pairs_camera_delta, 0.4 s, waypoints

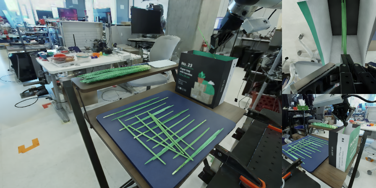R 334 -202 652, -16 60 78, -85 32 -42, 5. Camera 361, 4 -89 -46

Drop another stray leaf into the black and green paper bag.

position x=-1 y=-2 z=-3 rotation rx=-0.7 ry=+0.0 rz=+0.0 grip=+18
